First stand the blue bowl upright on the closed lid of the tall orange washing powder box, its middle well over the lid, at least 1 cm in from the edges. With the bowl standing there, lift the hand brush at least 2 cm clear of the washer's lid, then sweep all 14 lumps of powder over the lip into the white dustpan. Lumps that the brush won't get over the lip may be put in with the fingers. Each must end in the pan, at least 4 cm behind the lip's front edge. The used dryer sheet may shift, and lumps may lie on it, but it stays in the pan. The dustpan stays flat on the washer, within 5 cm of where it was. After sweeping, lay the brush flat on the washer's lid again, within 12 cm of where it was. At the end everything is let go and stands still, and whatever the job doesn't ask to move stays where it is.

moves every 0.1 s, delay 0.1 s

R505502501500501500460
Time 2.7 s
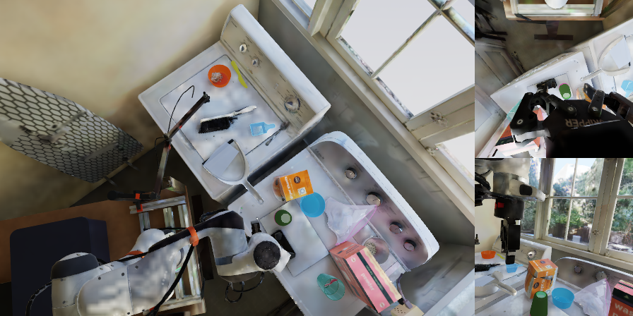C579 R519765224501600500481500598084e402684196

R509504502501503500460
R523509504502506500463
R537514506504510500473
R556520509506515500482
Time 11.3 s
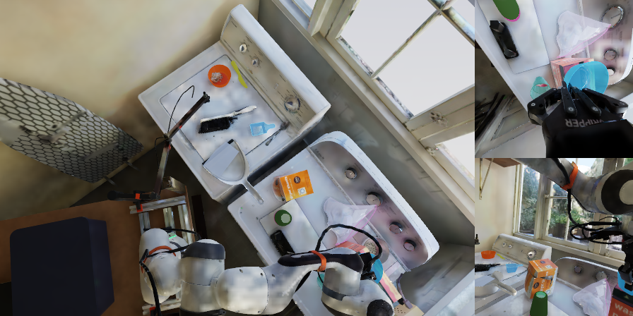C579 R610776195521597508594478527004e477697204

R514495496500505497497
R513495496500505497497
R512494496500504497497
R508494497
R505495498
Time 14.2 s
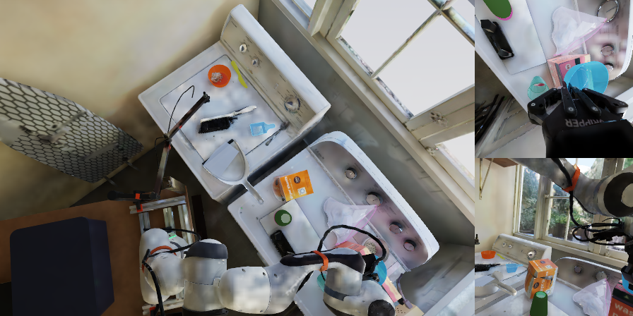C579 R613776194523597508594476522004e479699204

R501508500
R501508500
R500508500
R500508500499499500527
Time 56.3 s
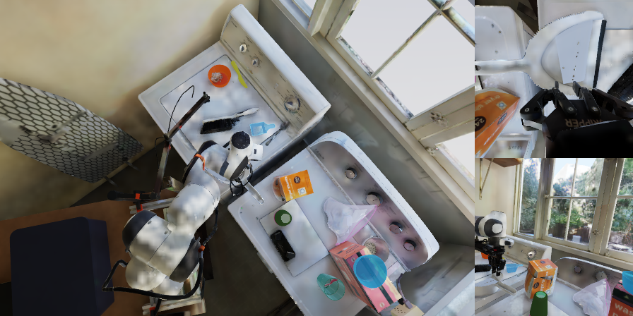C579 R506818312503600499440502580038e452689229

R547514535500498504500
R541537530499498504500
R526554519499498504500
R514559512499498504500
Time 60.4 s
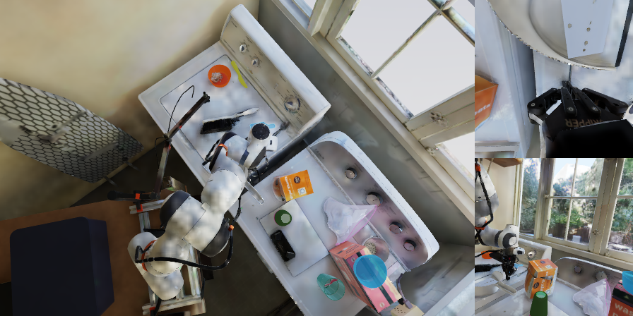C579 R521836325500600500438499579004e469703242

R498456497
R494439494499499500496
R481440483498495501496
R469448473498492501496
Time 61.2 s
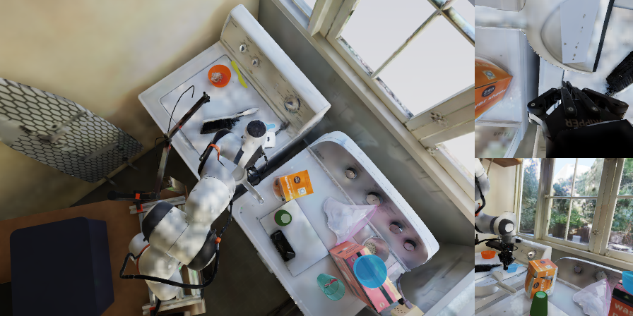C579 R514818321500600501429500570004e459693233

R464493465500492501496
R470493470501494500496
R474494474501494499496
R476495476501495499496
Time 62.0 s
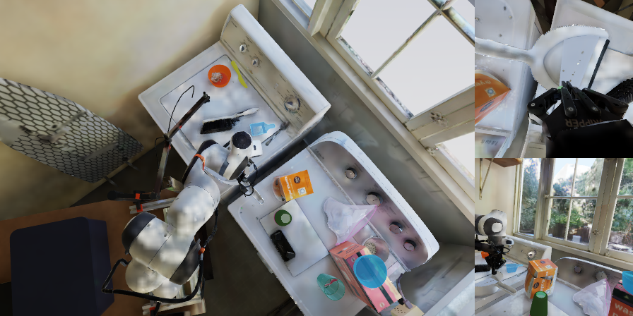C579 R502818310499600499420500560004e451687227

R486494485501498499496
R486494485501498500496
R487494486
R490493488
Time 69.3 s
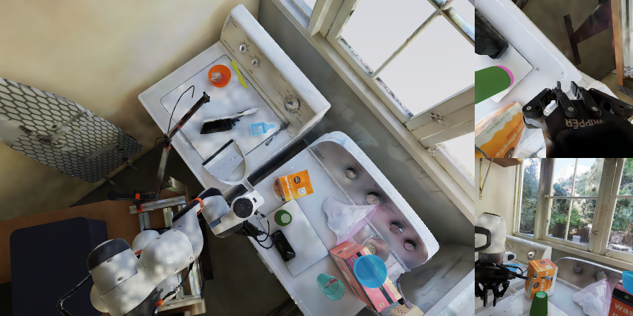C579 R506824253502600500402502518028e431680207

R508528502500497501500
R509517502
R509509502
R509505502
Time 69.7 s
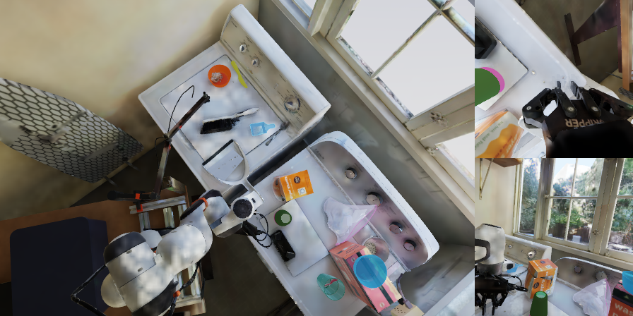C579 R505832253501600500401501516028e439681211

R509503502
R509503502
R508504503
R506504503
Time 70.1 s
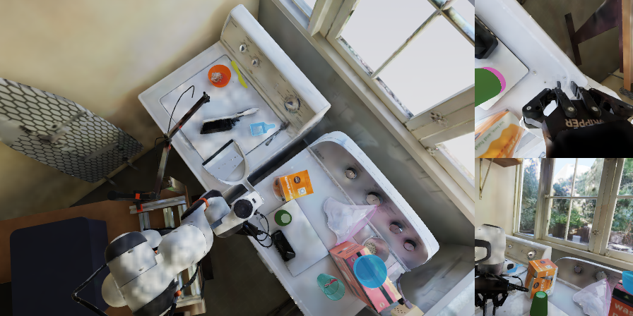C579 R506832253501600500401501516028e440682211

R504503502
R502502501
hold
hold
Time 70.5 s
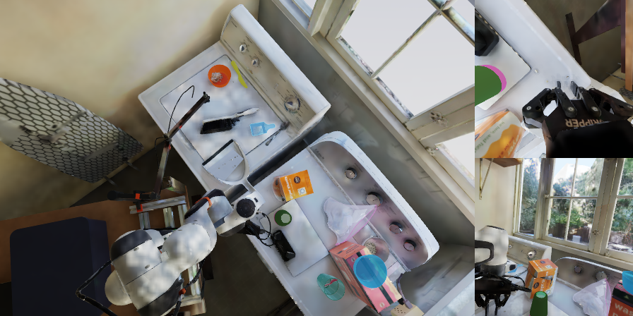C579 R508833254501600500401500515028e442682212

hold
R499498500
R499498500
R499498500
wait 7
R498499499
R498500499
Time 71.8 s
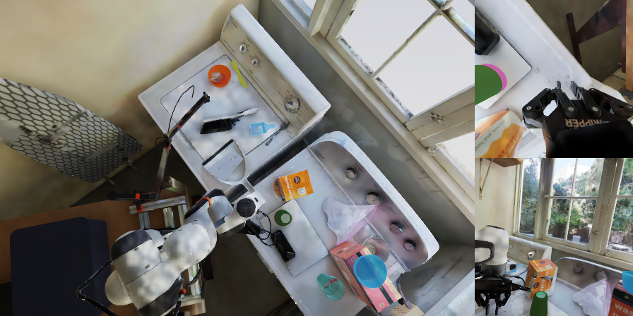C579 R508833254501600500401501515028e442682212

R497500499
R497501499
R498497499
R499492499
R511489495
R522488492499501501500
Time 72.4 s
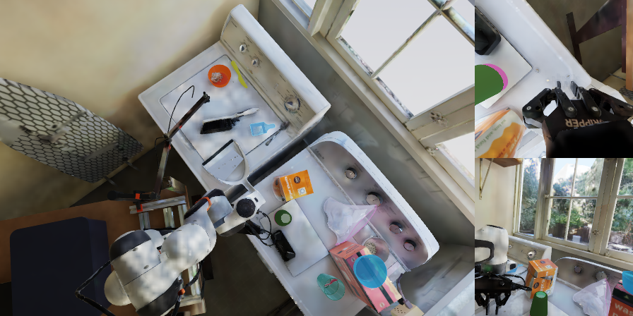C579 R509832254502600501401502515028e441682212

R531494488
R539501486
R532509488499500503500
R522517492499500504500
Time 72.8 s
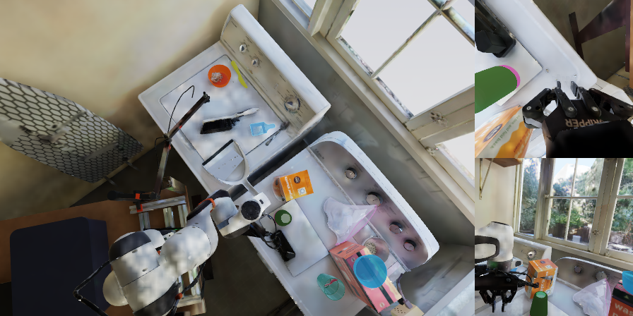C579 R516829251503600501401503516028e442682211

R513518496499499504500
R509515498499499503500
R509511499
R509508499
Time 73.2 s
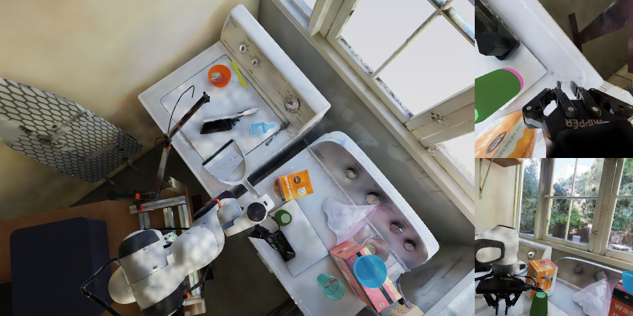C579 R517831251501600501401501516028e446683212

R509506498
R509506498
R508506498
R506506499
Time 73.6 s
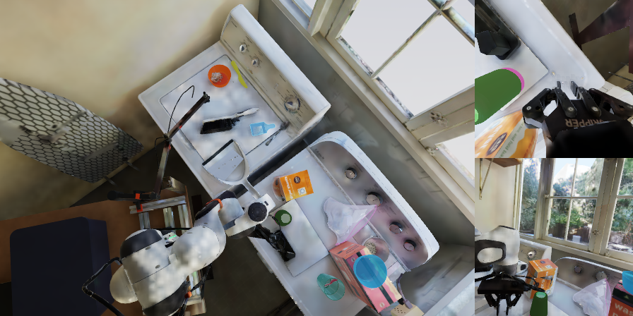C579 R519832250501600500401501516028e447683212

R503504500
hold
hold
R499498500
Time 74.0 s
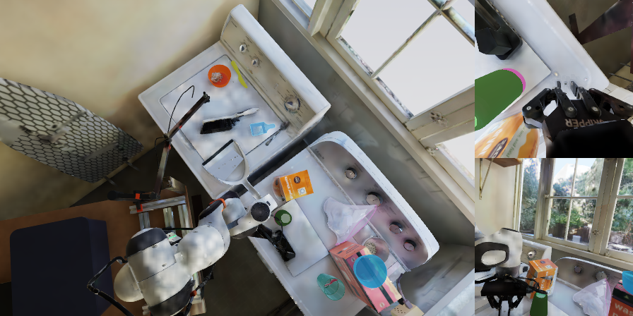C579 R520834250500600500401500516028e450684213

R499498500
R498498500
R498498500
R498498500
R498498500
R498498500
R498498500
R498498500
R498498500
R498498500
R498499499
R497500499
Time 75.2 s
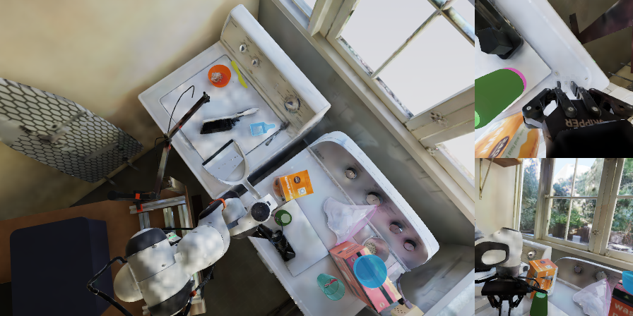C579 R520833250500600500401500516028e450684213

R497500499
R498500500
hold
hold
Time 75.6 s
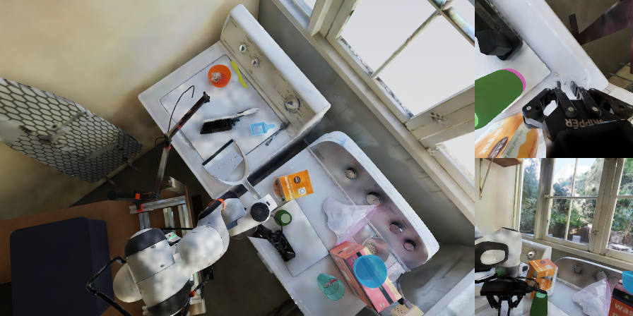C579 R519833250500600500401500515028e449684213

hold
R502501503
R504503505
R504505504
R504508504
R504510503
R504513503
R504515504
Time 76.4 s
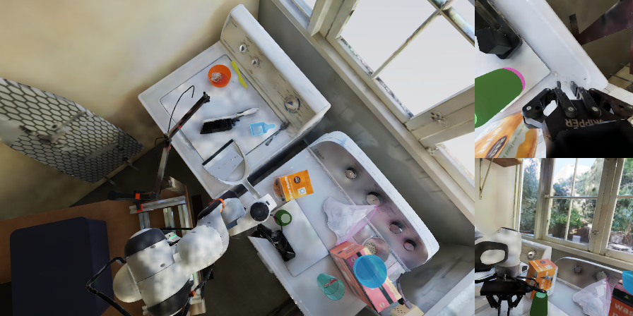C579 R519834250500600500401500515028e449684213

R505516504
R506517504
R506517504
R506517504
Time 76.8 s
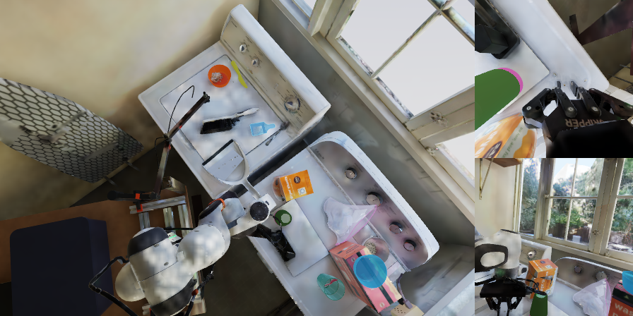C579 R519836250500600500401500514028e451684213

R507517503
R506518503
R500500500500500500500
hold
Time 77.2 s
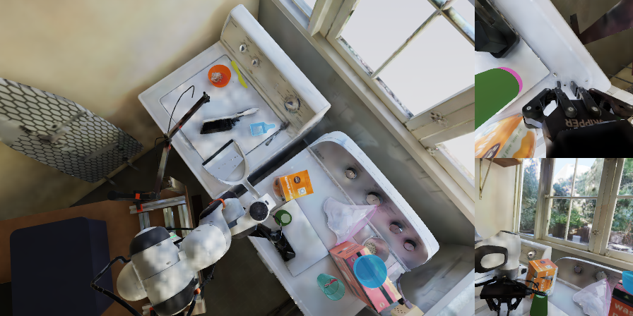C579 R519836251500600500401500514028e452685214

hold
hold
R500501500500500500472
R500502500500500500472
R500502499500500500476
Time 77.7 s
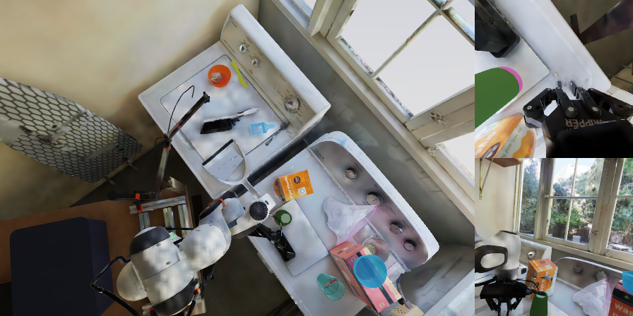C579 R519836251500600500401500513020e452685214

R500502499500500500486
R500488499500500500495
R501473499
R499453501
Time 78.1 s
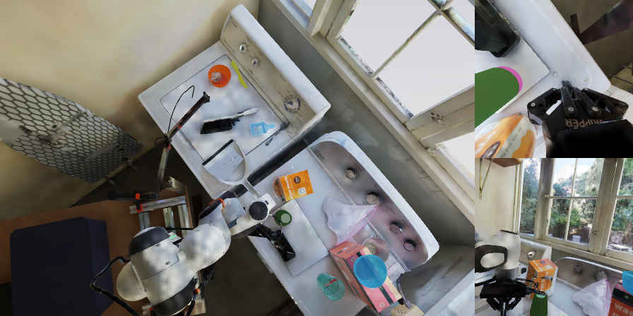C579 R519835251500600500401501513005e450684213

R499436503500501500500
R493439515501504500496
R487450526501507500496
R482464533501508500496
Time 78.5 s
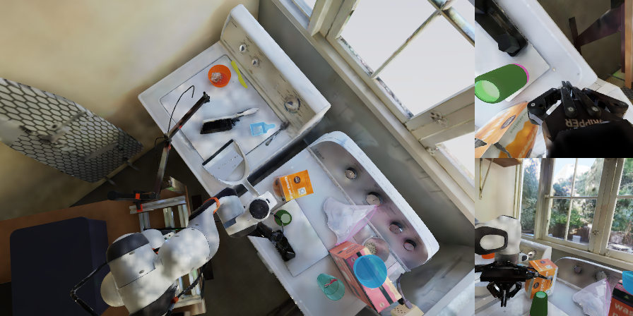C579 R518821252501600499401501514005e438681210

R479480540501511501496
R477491544501512501496
R477496547501513502496
R484498536501510502496
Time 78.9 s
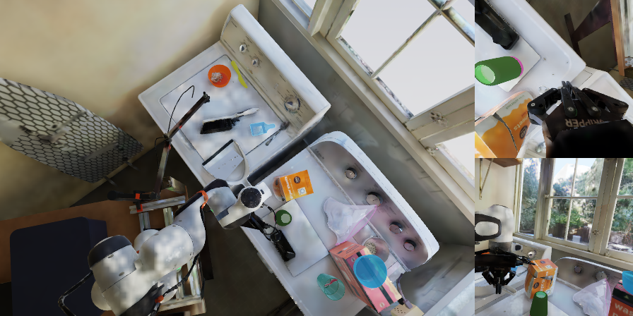C579 R511814262502600499403502522005e430680209

R485498537501510502496
R485498540501512502496
R483499544501512502496
R485500539501510503496
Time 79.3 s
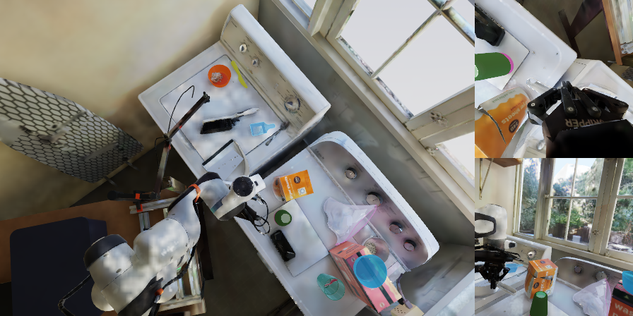C579 R505814272503600499405503532005e429681211

R487501537501509503496
R490502533501509503496
R491502532502508503496
R492502529501507504496
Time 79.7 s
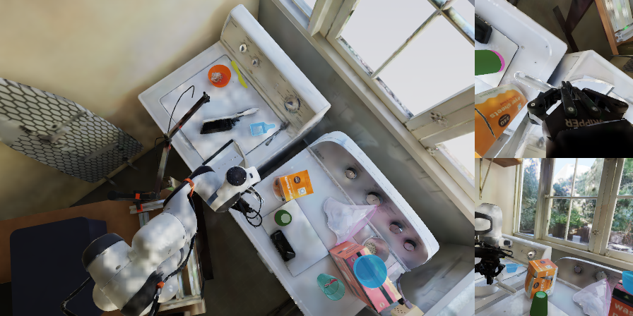C579 R501813279503600499407504537005e429681212

R493502527501506504496
R494502524501506503496
R495502523501505503496
R495502521501505503496
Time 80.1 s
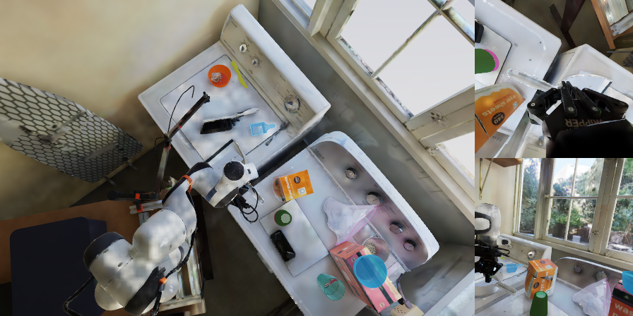C579 R499813283503600499409503542005e430681213

R495502521501505503496
R495501521501505503496
R497501518501504503496
R498501516501503503496
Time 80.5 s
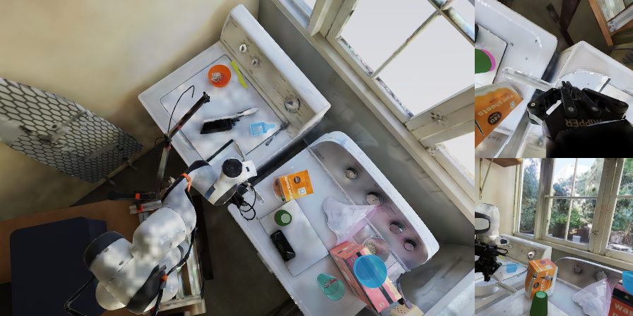C579 R497813286503600499410503544005e431681214

R499502513501502503496
R499502513500502503496
R499502512500502503496
R499502511500502503496
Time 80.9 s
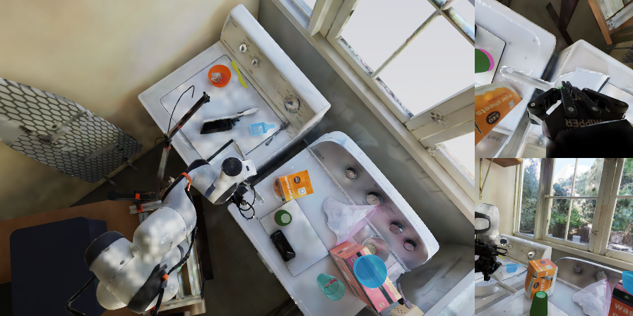C579 R497813287502600499410502544005e431681214

R500502508
R500501504
hold
hold
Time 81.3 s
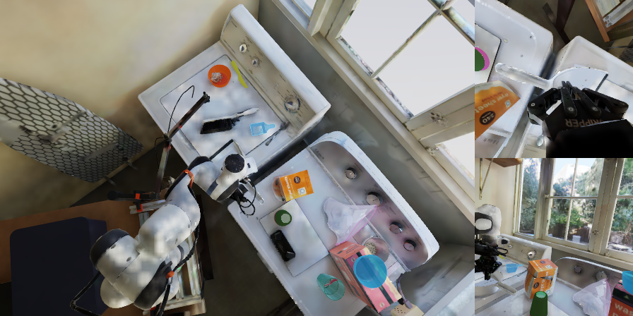C579 R497814290500600499411500546005e434681215

R500499498
R500498498
R500498498
R500498498
R500498498
R500498498
R500498498
R500499498
R500499498
R499499499
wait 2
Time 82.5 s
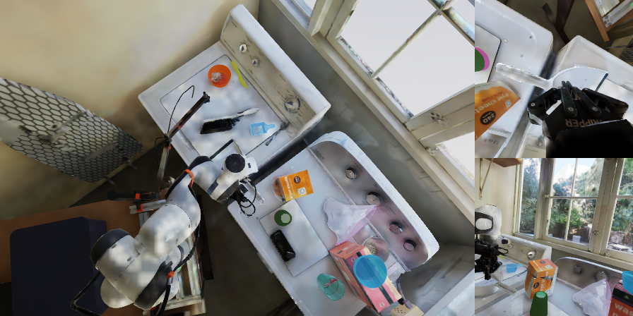C579 R497814290500600499411500546005e434681215

hold
R499501498
R499501498
R497501504501501500496
R495501510501503499496
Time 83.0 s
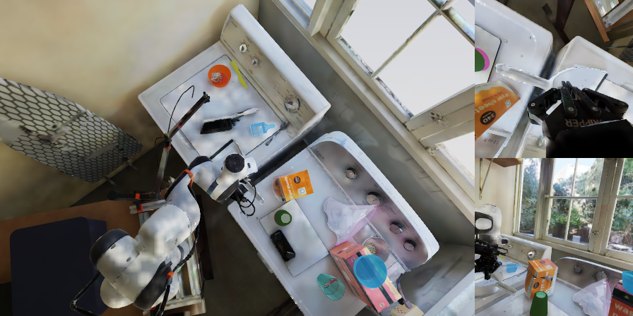C579 R497814289500600499411500546005e434681215

R490504524501507499496
R486507537501510499496
R488523537501509499496
R494539533501507499496
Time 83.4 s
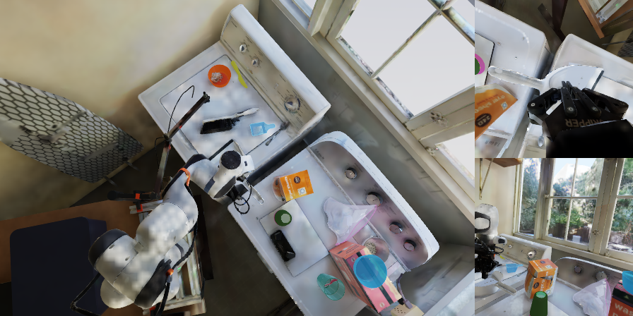C579 R492814294500600499415501553005e435682217

R501548524502504500496
R505550518502502501496
R506543515
R507534513
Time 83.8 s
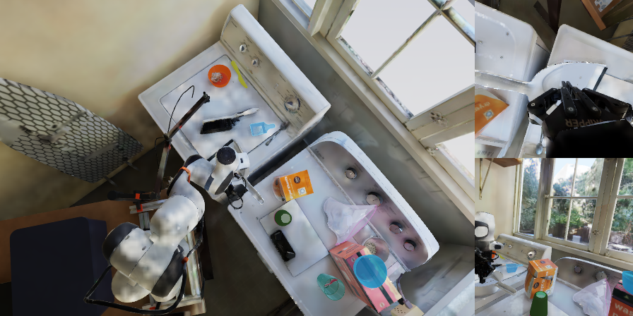C579 R490826297500600498417501555005e443684221

R508521513
R508512513
R508507513502500499524
R508505512502500499524
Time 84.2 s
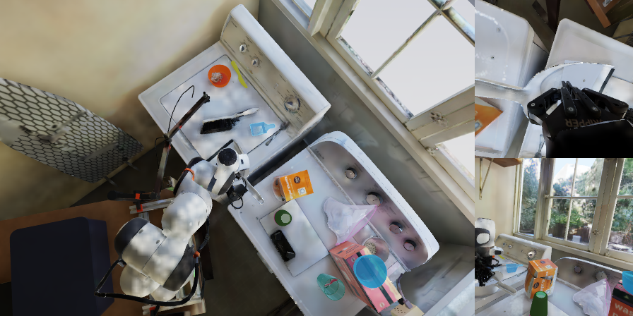C579 R490830298500600498417501555007e448686224

R507505511502500499522
R505506509502500500512
R503506506
R502504503
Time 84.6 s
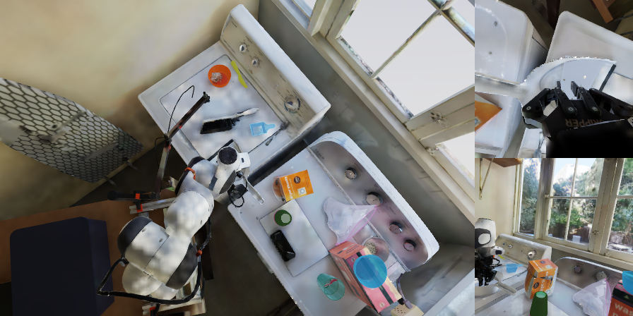C579 R492831300500600500417500555028e449686225

R502502501
hold
R500498500
R499498499
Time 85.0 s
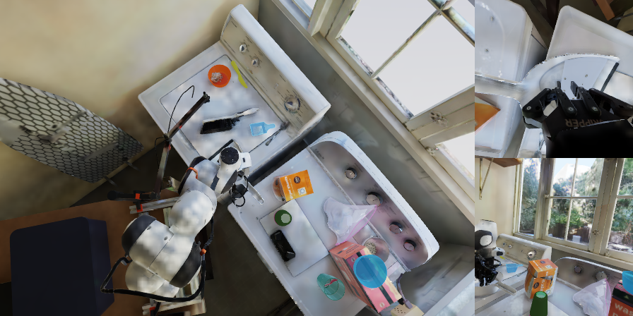C579 R492832301500600501417500556028e451687225

R498498499
R498498499
R498498499
R499498498
R499491498
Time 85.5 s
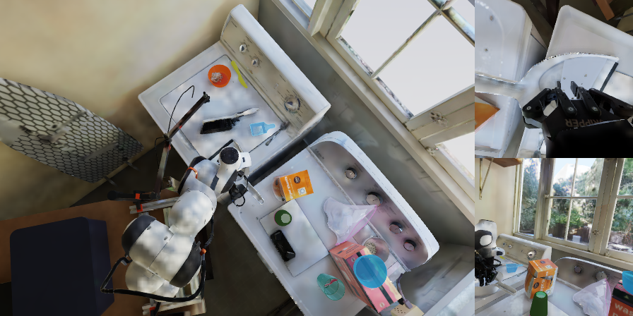C579 R492832301500600501417500555028e451687225

R500484498
R500466496
R499449494
R502443475499500500500
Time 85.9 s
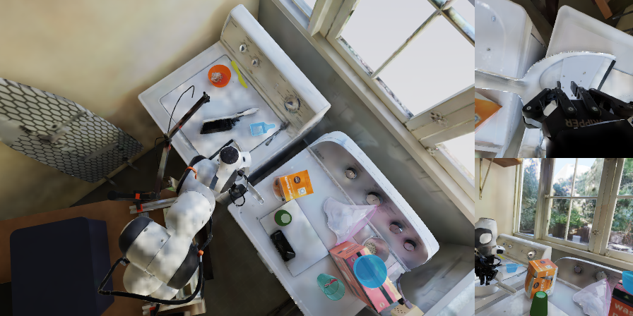C579 R493828302500600502417499556028e448686223

R506443458498501500500
R510460433498502500500
R513478414
R513491403499502501500
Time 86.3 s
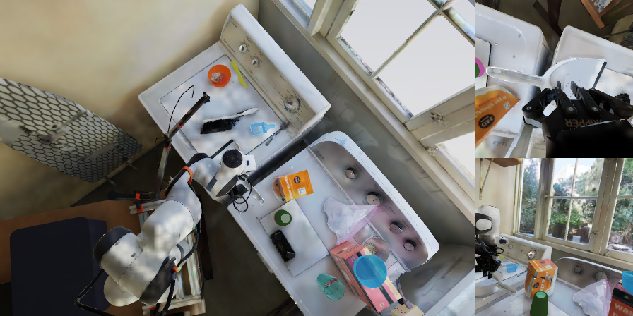C579 R497814292501600501419500558028e435682216

R513497401500503501500
R511500405501503501500
R510502411501502501500
R506516433
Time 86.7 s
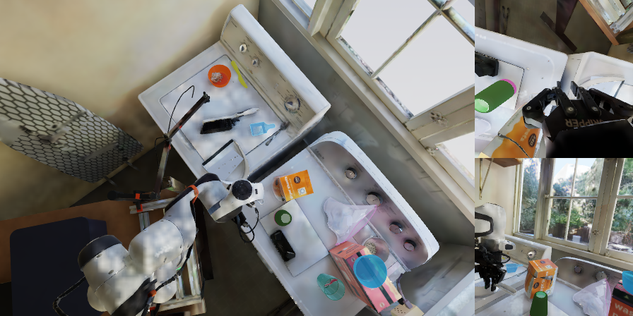C579 R505814260500600499422501563028e425680209

R503530454502500500500
R499544477
R497554490
R498549497
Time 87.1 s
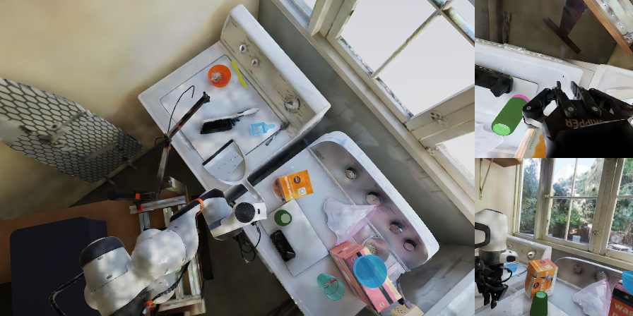C579 R506823248501600500423501564028e427681209

R499542500
R501527502
R502515502
R502507503
